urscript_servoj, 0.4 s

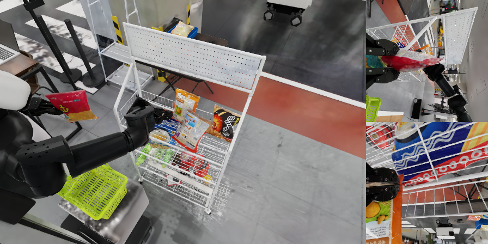R joints -78 -24 109 -73 -42 54 -16, 663 -209 61, 74 -16 -65, 63 -13 76, 0. L joints 44 26 31 -136 30 11 -59, 303 191 272, 53 -83 -18, -84 -53 -3, 16. Camera -28 -662 1043, 54 29 -79, 47 -88 0
servoj([-1.3577, -0.4181, 1.9074, -1.2789, -0.7375, 0.9445, -0.2866]) # right
rq_move(255) # right
servoj([0.7644, 0.4567, 0.5340, -2.3785, 0.5252, 0.1856, -1.0250]) # left
rq_move(214) # left

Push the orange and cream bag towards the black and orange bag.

servoj([-1.3469, -0.4601, 1.8847, -1.2346, -0.7601, 0.9422, -0.2943]) # right
rq_move(255) # left
